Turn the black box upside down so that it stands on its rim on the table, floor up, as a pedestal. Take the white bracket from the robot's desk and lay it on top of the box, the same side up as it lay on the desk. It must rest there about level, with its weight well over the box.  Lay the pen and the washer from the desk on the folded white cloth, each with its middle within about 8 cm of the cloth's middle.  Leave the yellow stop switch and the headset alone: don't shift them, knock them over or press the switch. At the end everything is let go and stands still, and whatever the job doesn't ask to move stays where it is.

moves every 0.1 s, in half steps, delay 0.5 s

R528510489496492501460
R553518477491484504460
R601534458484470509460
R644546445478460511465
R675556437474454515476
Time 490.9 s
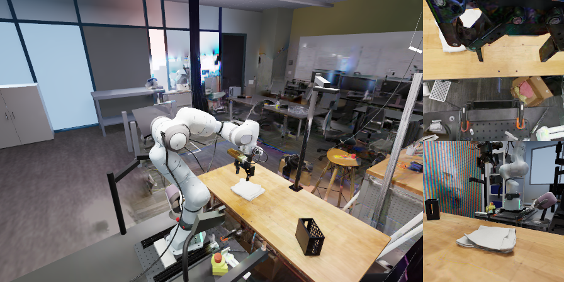C524 R548679509488599493445499584089e458582452

R691562435471450518486
R697566437469448519500
R699566438469448519500
R699564438471448518500
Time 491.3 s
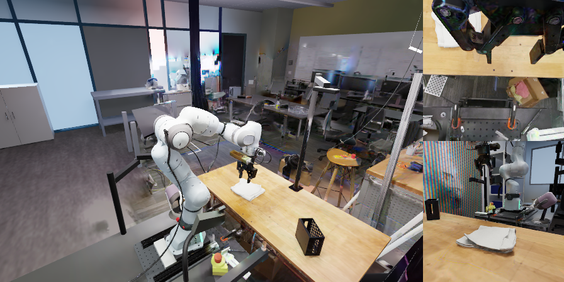C524 R555682504488598486436503577054e466580456

R698562436470448516500
R700560434472448516500
R700560434472448516500
R700560434472448516500
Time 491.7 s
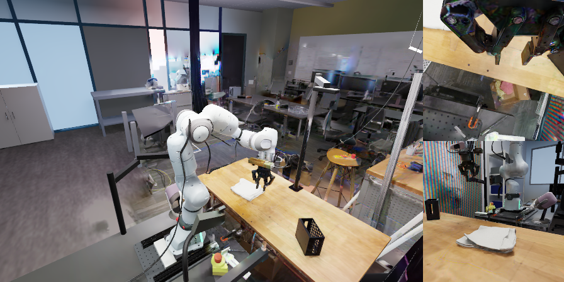C524 R580690493486594468419508558040e488580467

R700560434472448516500
R690556437471450514500
R681552441473452513500
R648540456480462510500
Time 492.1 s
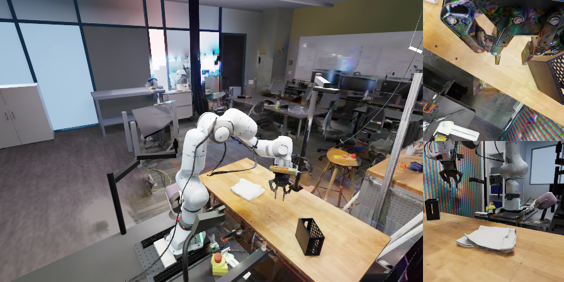C524 R602698483489588454407508537040e508586477

R619530468486470508500
R581514483491482504500
R555500491494488500500
R538494498497494499500
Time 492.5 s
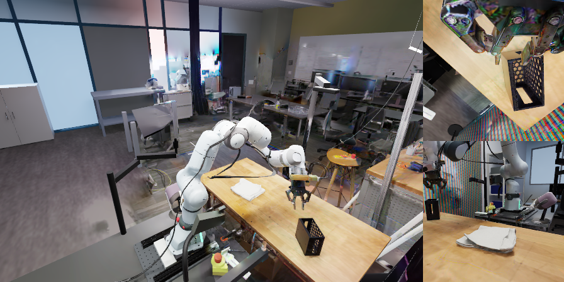C524 R630708472497579438400503508040e527599484

R527490498
R523492497
R520494496
R516496496
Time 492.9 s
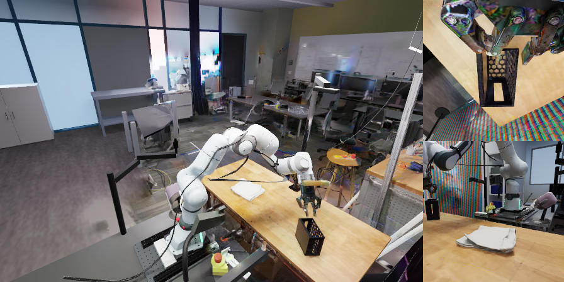C524 R641713468501575434400499498040e536607486

R511498496
R505500496
hold
hold
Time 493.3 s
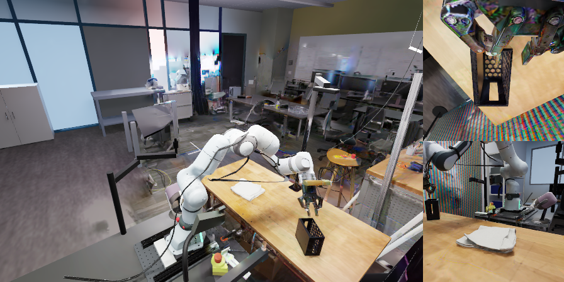C524 R643711468502575434400500496040e537608486

hold
hold
hold
R496520484
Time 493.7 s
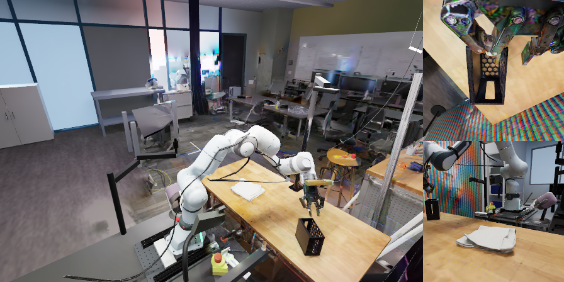C524 R645712468503574433400500496040e538609486

R492540469500502500500
R493556455
R495566448
R496558458
R496544469
R497526486503502497460
R497514497502502495460
R497506503502500495463
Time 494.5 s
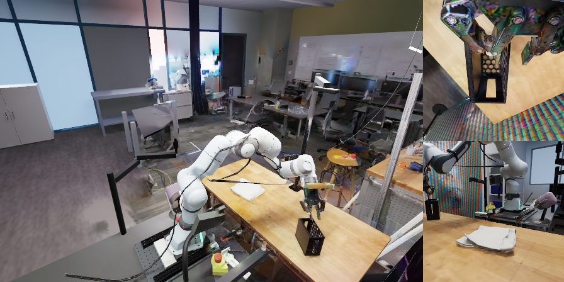C524 R644717462501574433400498496040e539611486

R498506505502500495473
R495506504502500495484
R495506504502502495495
R495506504502502495495
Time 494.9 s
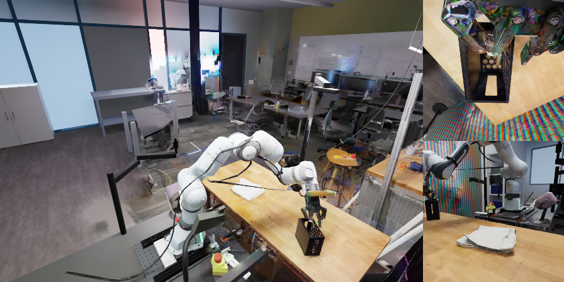C524 R644722458500574432400497497027e541613484

R495506504502502495495
R493506505
R493506505
R493504505
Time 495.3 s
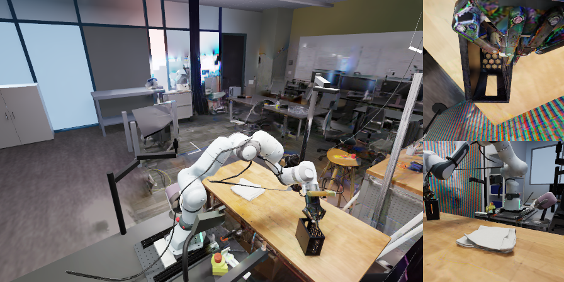C524 R645722458501574432400498496006e541613484

R493504505
R491486506503500501495
R492468507505500502495
R488454518520498503495
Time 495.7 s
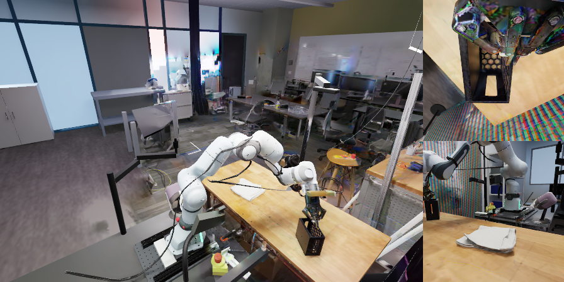C524 R645722458502574433400500497006e541612484

R482442526536498503495
R476432537556496506495
R471424542570492509495
R466422544582488511495
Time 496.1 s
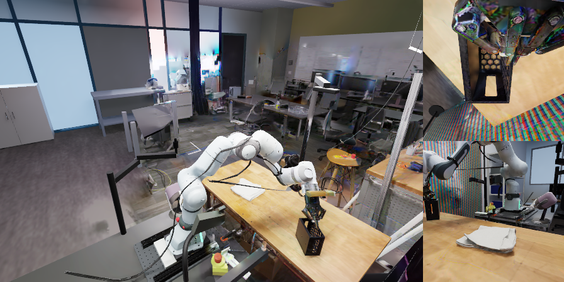C524 R644722458503574433400501496006e540611484

R461424543587486508495
R461432537585484507495
R461440531582484506495
R464454527579484505495
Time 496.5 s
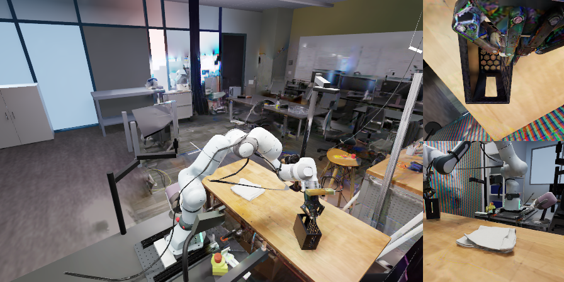C524 R642718465503588452400502498006e535605479

R468464528579484503495
R471478524577482504495
R471484524575482505495
R477494522570482502495
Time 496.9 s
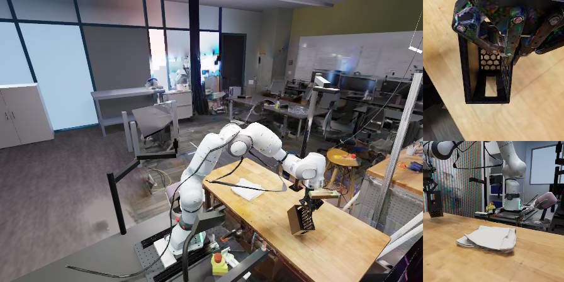C524 R637711471499600494400499497006e529597468

R485504523567482501495
R493516524562482499495
R500522526558484499495
R508526525553484498495
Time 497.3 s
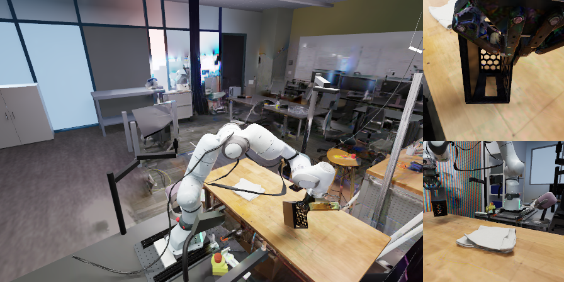C524 R631711473496595531400498495006e526595459

R516524524548486496495
R525520520543486494495
R528518517538488492495
R532512515531488492495
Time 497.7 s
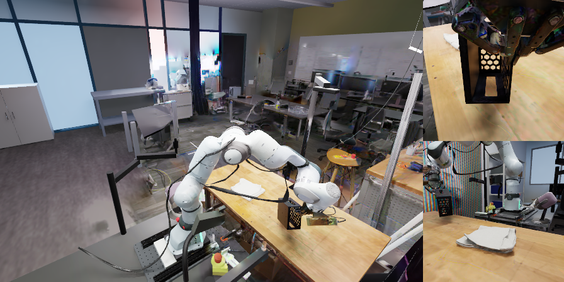C524 R625716474492583555400496492006e529598452

R531506513526488490495
R533500513522490489495
R533494513522490489495
R532494511517490489495
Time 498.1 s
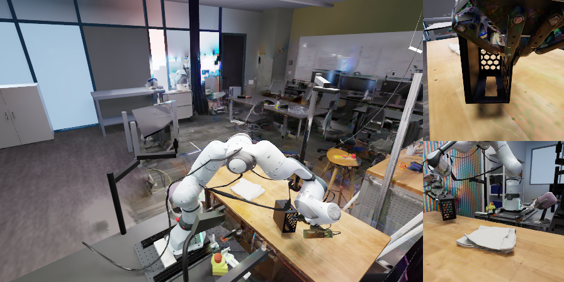C524 R622726475489573567401494490006e535604447

R530498512517490489495
R530494510515490490540
R528490510515492488540
R528490510515492488540
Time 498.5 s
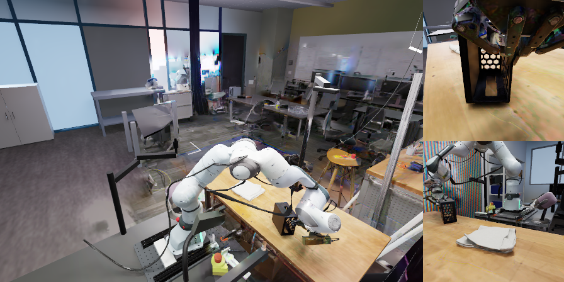C524 R622731475488570571401494489006e538609445

R529486508515492488534
R533480506512492487525
R535478506512492487515
R529478503511492489505
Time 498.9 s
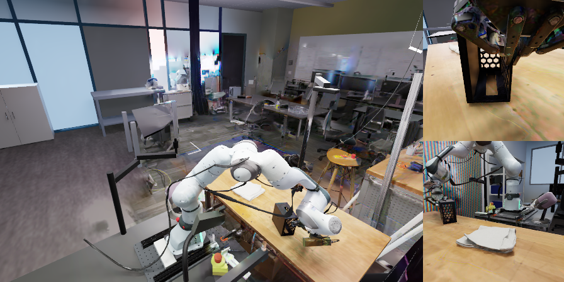C524 R622733476487569571401494488017e539610444

R520482501510494492500
R511490500507496495500
R504496500
hold
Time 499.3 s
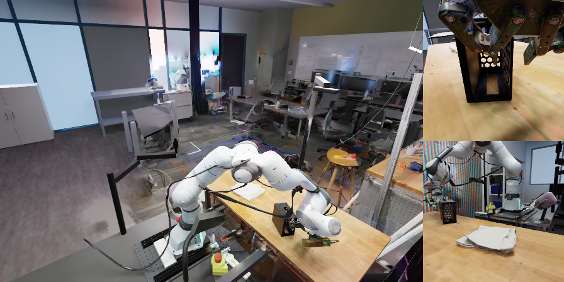C524 R623733476488568572401495488050e540611444

R497500503
R497500503
hold
R500480478
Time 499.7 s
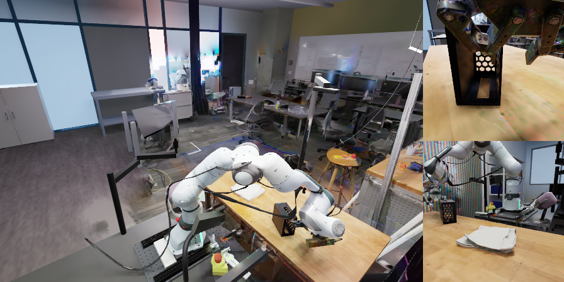C524 R626731476489565575401500485052e540613442

R503462458
R488428436485500500500
R467400423469500497500
R443392447448496495537
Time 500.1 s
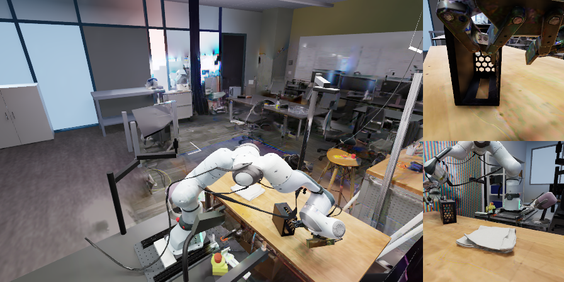C524 R627731477488565575401501484052e540613442

R422390482431494493537
R422418527420494489534
R430446558414492485524
R438468572413492481514
R446482569416492479500
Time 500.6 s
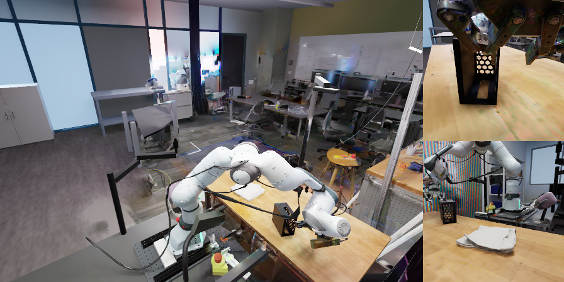C524 R627721467490570571401503483055e535607444

R452488564419492476500
R457490560421492475500
R462494560424492470500
R464498566427492467500
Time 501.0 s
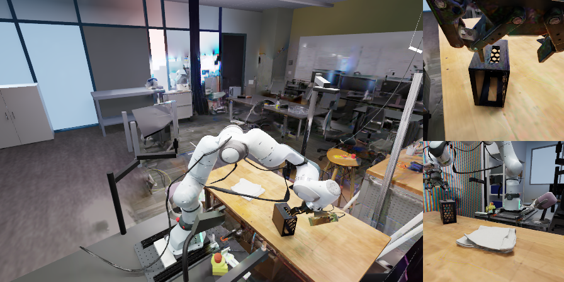C524 R622711473490590543403501476087e524594455

R466502572430492463500
R466506578431492463500
R465510579431490463500
R468514582432490465500
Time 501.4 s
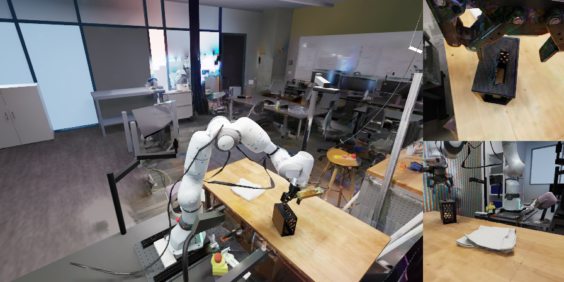C524 R615710487498600497406497467089e514587468

R481546572444490468500
R495576562454490471500
R511582539470494478500
R519578520483496483500
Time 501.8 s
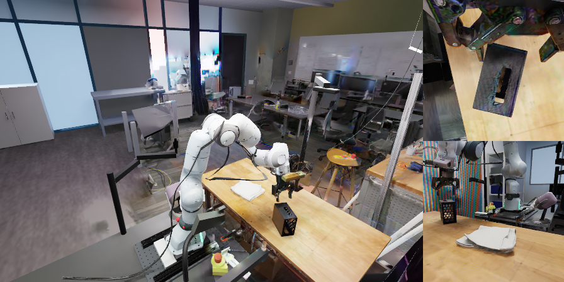C524 R610711499514591460408497461089e513588477

R523548508493500488500
R524518501497500488500
R520496503498500490500
R516488507500500489500
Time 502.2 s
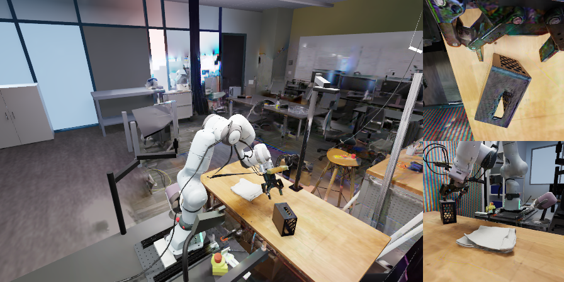C524 R604717509527576441410497456089e516591485

R511490506501500491500
R509492505499500492500
R506494504499500492500
R503496503
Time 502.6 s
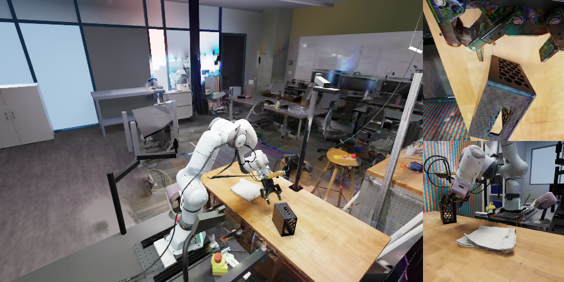C524 R605726509529572437411496455089e523597490

hold
hold
hold
hold
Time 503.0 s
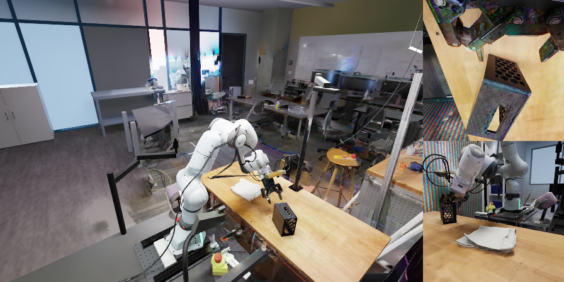C524 R607725510531571437411499455089e523597491

hold
hold
hold
R486500493
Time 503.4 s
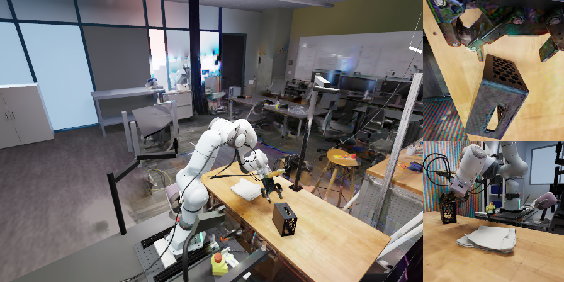C524 R607725511532571437411500455089e522597491

R474500489
R475500486
R480496487
R488492485
R492490486
R496490478
R496492469
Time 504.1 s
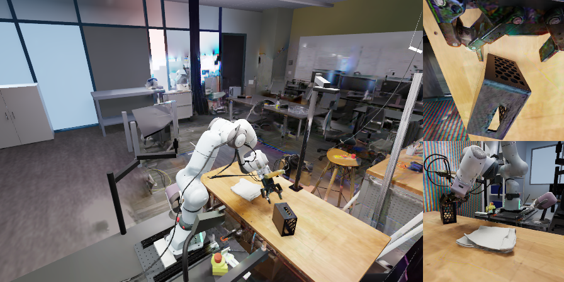C524 R606726510531570436410500455089e522597491

R500494468
R505494470
R513496480507500502500
R518496486507498502500
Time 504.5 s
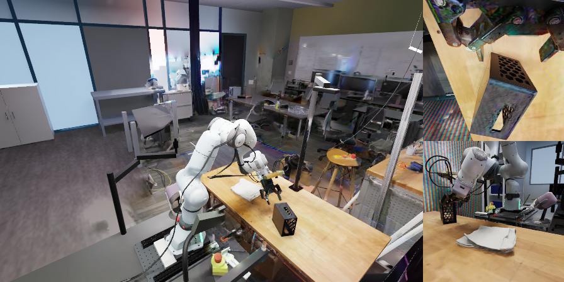C524 R605726508531570436410499456089e522597491

R523498493507500502500
R527498498
R526498500505504502500
R523502504505506502500
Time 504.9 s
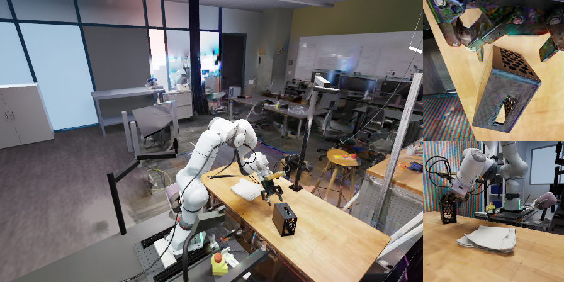C524 R606725504531569434410499456089e522596490

R517506500504512505500
R509510496504516505500
R504510488503524507500
R502510482502530506500
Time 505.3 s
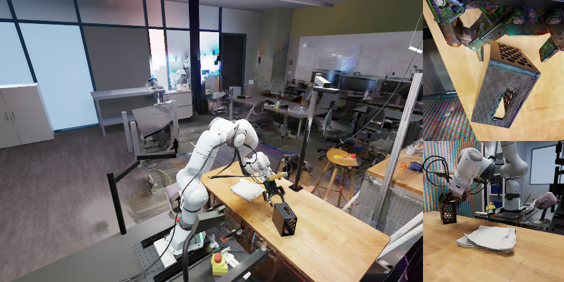C524 R609724502531569435409501458089e522596489

R500510478504536505500
R499512477504538505500
R501512480504534505500
R500512485504526505500
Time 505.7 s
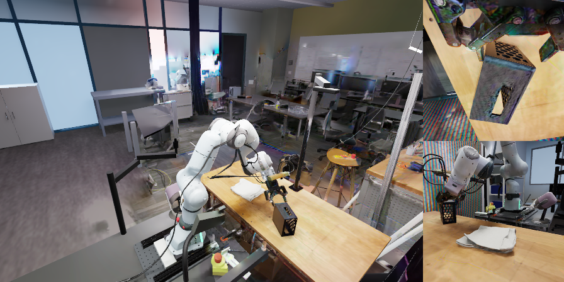C524 R610724501528569433407502463089e523597489

R500512494505518502500
R498512501505512502500
R497510503505508502500
R498508505503506503500
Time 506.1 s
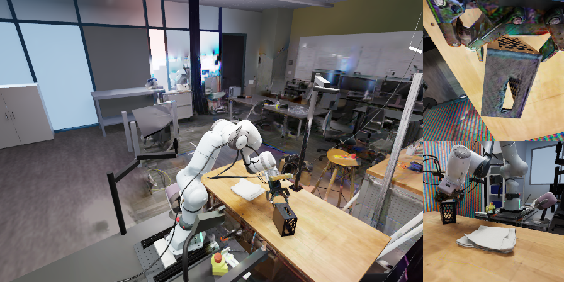C524 R610723497517569430403501477089e525599489

R498508505504506505500
R498508505504506505500
R500508504503504503500
R501506504
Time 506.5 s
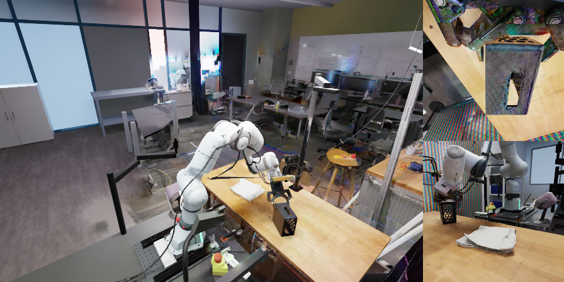C524 R610724495513569429401501484089e527600489

R501504502
hold
hold
hold
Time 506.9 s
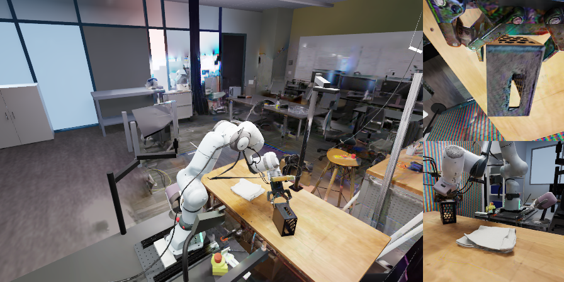C524 R610725495511570429401501486089e527600490

hold
hold
hold
hold
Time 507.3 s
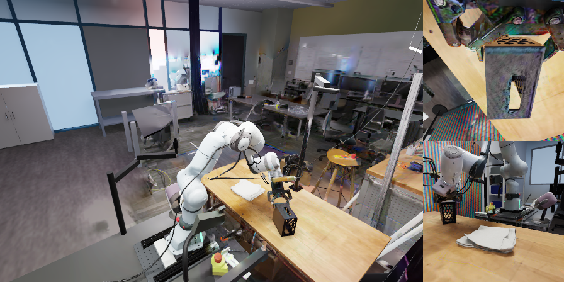C524 R610725496510571430401501487089e528601490

R499498498501500502460
R500498500500500500460
R498498501500500500460
R498498501500500500460
R498498501500500500460
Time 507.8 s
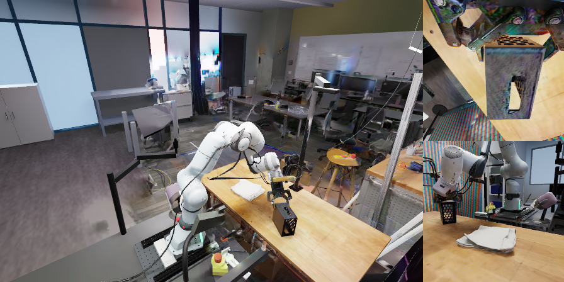C524 R610725496510571430401500486089e528601489

R498498501500500500460
hold
hold
hold
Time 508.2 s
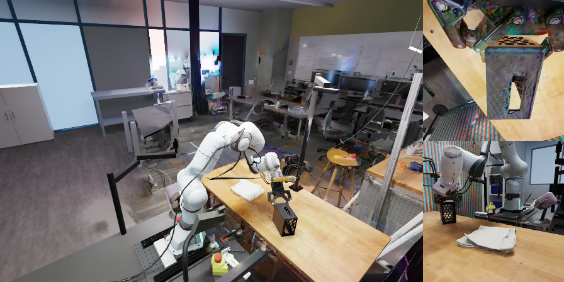C524 R610725496510571430401500486080e528601489

hold
R500480500
R501462502504500500490
R500446504520500503490
R500434504534498504490
R501428504553498505490
R497428499569496505490
R491430495580496507490
R487432490584496505490
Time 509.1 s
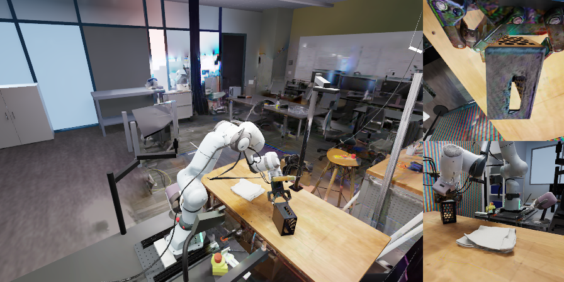C524 R610724497508572432401499487080e527599488

R487438479583498504490
R489444472579498503490
R492458464576498502490
R497468460574498501490
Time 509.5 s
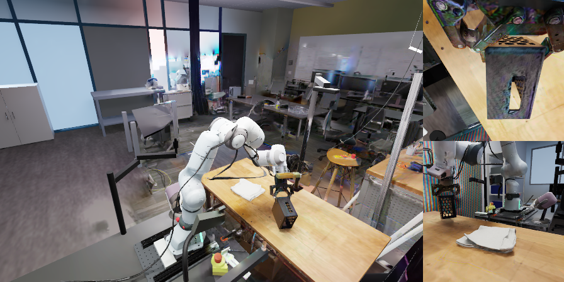C524 R611715500502591458401497487080e519592480

R503484454569498501490
R506494446565498502490
R506510444560500504490
R508522445556500506490
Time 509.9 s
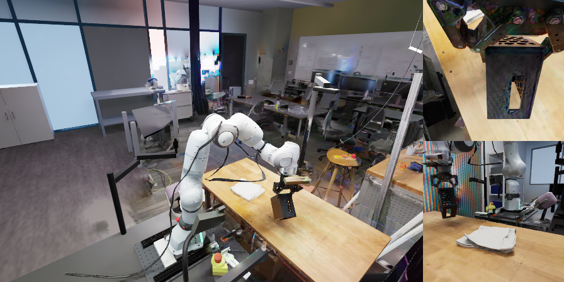C524 R610706497495600502401496486080e511586470

R515536451550500506490
R519546456545500506490
R523554461538500504490
R522558463534500504490
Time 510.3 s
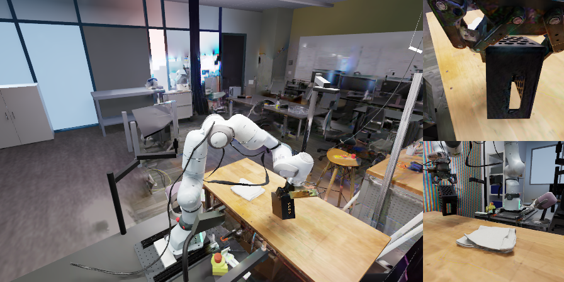C524 R610703490493592538401499485080e510585464

R522560468527500504490
R519558471523500504490
R516554476517500504490
R513550480512500502490
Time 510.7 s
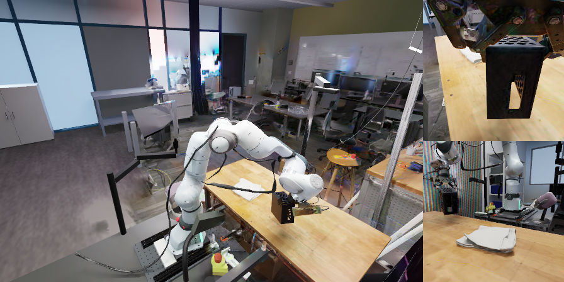C524 R610708484491580560401500485080e516589458

R511544485507500502490
R510540487
R508534488
R508532488
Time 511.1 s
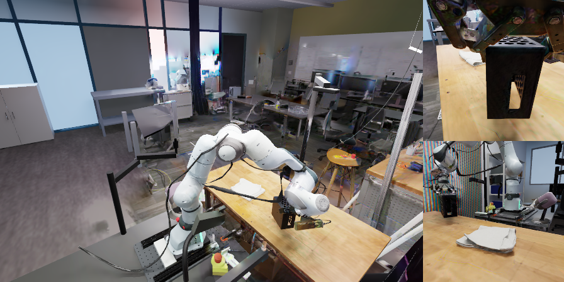C524 R611716480489571569401500485080e524594453

R507526486501502502514
R507520486500502500509
R506514487500502500509
R506512487
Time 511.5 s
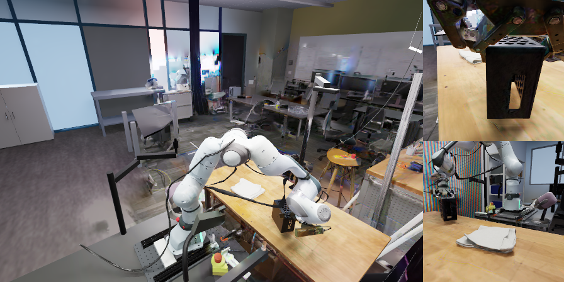C524 R612721480489569571401500484080e528598451

R503514486
R501514487
R499514487
R501512491
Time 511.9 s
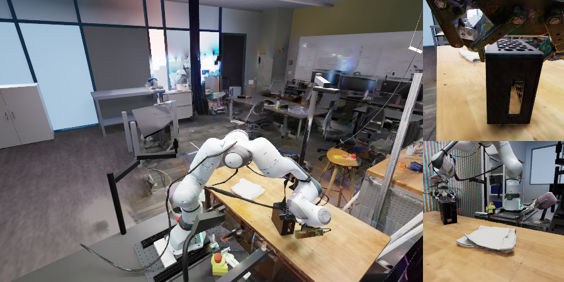C524 R612722480489569572401501484089e530599450

R500508496
hold
hold
hold
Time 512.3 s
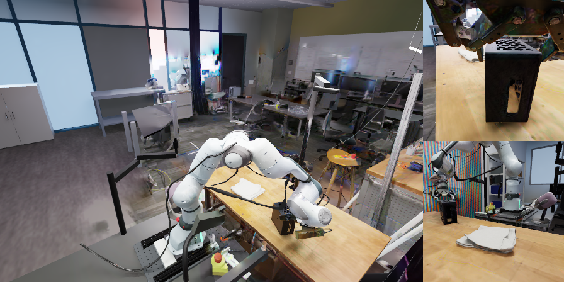C524 R613723479489569572401501484089e530599450

hold
hold
hold
R499470498
